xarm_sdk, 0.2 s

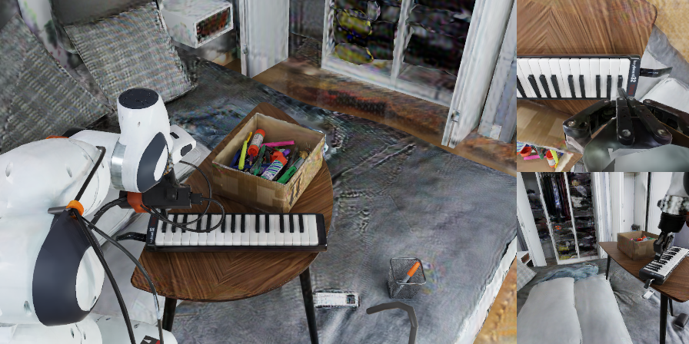R 378 141 97, 17 8 -98, -46 89 0, 0. Camera -334 -449 980, 68 34 -65, 45 -89 0
arm.set_servo_cartesian([377.6, 141.0, 96.6, -179.7, 11.1, -152.5])
arm.set_gripper_position(0)

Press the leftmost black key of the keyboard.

arm.set_servo_cartesian([379.0, 147.9, 96.3, -180.3, 12.1, -153.3])
